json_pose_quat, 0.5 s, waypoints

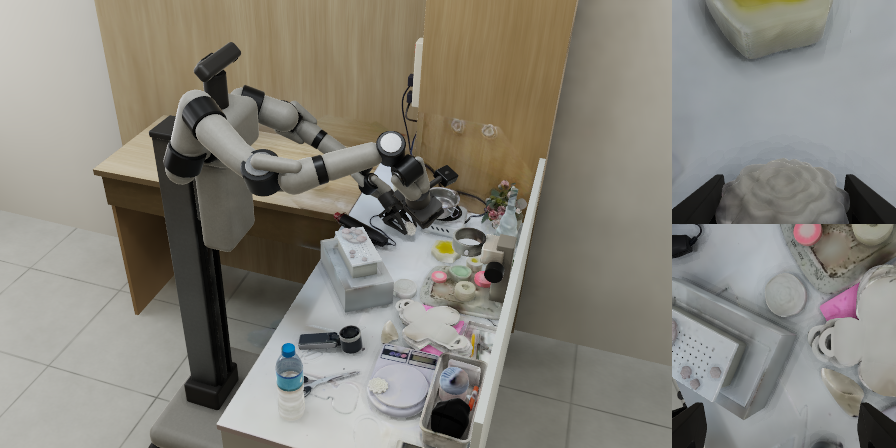R 551 -56 375, -5 53 -85, 84 -44 -32, 62. L 429 355 42, 72 -29 -63, -37 -93 1, 47. Camera 863 -1439 1310, -29 77 -56, 93 36 0
{"right": {"position": [0.551, -0.056, 0.375], "rotation": [0.254, -0.841, -0.464, -0.113], "gripper": 0.062}, "left": {"position": [0.429, 0.355, 0.042], "rotation": [0.086, 0.887, -0.165, 0.424], "gripper": 0.047}}

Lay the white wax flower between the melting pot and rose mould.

{"right": {"position": [0.573, -0.178, 0.243], "rotation": [0.155, -0.885, -0.428, -0.100], "gripper": 0.063}, "left": {"position": [0.430, 0.357, 0.044], "rotation": [0.085, 0.885, -0.164, 0.427], "gripper": 0.030}}
